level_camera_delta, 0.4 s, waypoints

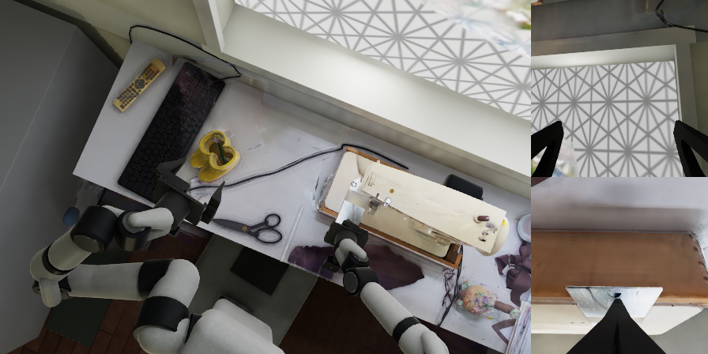R 237 1260 -16, 20 86 47, -92 0 39, 0. L -123 900 86, 42 62 66, -85 0 53, 89. Camera 1349, 1 100 9, 100 -1 0

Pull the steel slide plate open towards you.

R508504518500501500500 L500500500500500500499
